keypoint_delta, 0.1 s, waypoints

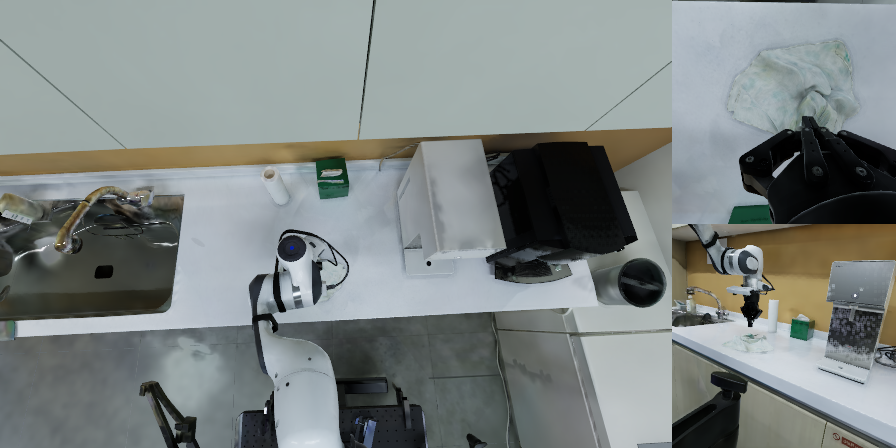R -105 1038 163, 0 100 0, -100 0 -5, 0. Camera 1140, 0 95 30, 100 0 0

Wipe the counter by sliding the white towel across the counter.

R499512499504500500495500500
